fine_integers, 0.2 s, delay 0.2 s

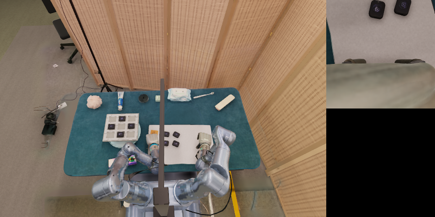R 337 -251 83, 12 46 -88, 97 -25 0, 53, tips -21 89 125, -35 131 145, -32 80 87, -47 77 77, -62 78 66. L 371 49 14, 4 -16 -99, 99 11 2, 43, tips 0 88 124, 17 127 143, 24 77 98, 36 78 78, 52 78 69. Camera -129 -8 1287, 53 -1 -85, -3 -100 -1
33685,-25118,8252,-22031,-17042,-5503,5322,-2102,8920,12514,-3528,13114,14511,-3212,8011,8734,-4683,7709,7712,-6171,7796,6647,37105,4896,1387,20088,22289,-1484,4326,41,8787,12367,1742,12717,14293,2433,7683,9807,3625,7773,7845,5201,7785,6946

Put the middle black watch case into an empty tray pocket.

33697,-25104,8264,-22051,-17026,-5511,6065,-2083,8981,12455,-3528,13112,14511,-3212,8011,8734,-4683,7709,7712,-6171,7796,6647,37003,4831,1591,20063,22287,-1602,2181,24,8871,12267,1747,12539,14261,2433,7683,9806,3623,7774,7841,5200,7785,6944
